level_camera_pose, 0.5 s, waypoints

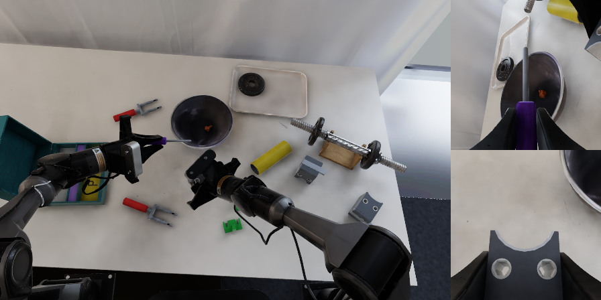R -27 764 274, -46 77 44, 69 0 73, 52. L -139 677 332, 76 42 50, 3 75 -67, 16. Camera 867, 4 91 42, 100 -5 0
R493691318454577544569500573052 L465669333576542550503575433016

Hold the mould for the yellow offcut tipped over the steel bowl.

R494706321456578544570499571011 L465669333576542550503575433000
